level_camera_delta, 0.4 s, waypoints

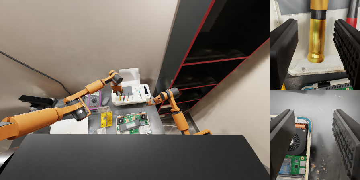R 144 753 415, -9 94 34, 97 0 24, 34. L -156 777 546, 2 99 13, 100 -1 -3, 33. Base. Camera 956, 1 79 61, 100 -1 0

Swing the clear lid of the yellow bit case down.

R500500500500499501502 L420482446511486501477
